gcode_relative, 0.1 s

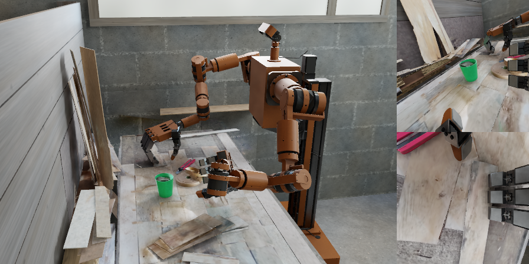R 534 -22 33, -33 -2 -94, -78 56 27, 63, tips -132 -47 136, -163 -117 127, -140 -146 123, -118 -174 116. L 410 438 110, 94 1 -35, 11 -95 29, 121, tips -132 37 143, -216 178 107, -191 209 105, -161 232 94. Camera 564 1836 851, -10 -93 -34, -99 11 0

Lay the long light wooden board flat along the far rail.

T1 G91 G1 X0.0 Y-0.1 Z2.6 A0.1 B-0.4 C0.0 S62.2
T1 M100 (middle) -0.2 -0.4 1.2
